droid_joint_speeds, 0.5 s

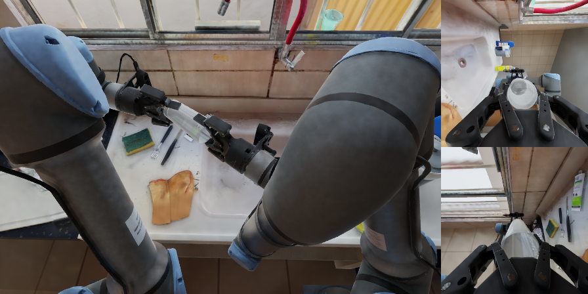R joints -34 -124 -140 85 86 89, 428 81 339, 62 79 0, 0 0 -100, 68. L joints -65 -121 -92 -148 43 89, 470 137 338, -31 -95 0, 0 0 100, 58. Camera 44 16 846, 53 1 -85, 2 -100 0

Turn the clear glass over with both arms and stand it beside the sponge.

[0.00, 0.00, 0.00, 0.00, 0.00, 0.00, 0.00, 0.00, 0.00, 0.01, -0.01, 0.01, 0.00, 0.80]
